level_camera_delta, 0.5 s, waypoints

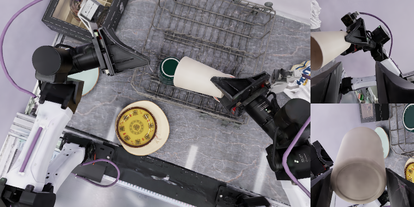R 165 579 115, -53 33 78, 25 94 -23, 67. L -26 498 161, 97 -13 22, -3 -92 -39, 44. Camera 878, 0 99 12, 100 0 0

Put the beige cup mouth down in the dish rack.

R508569508467489415459 L499510506493499502499
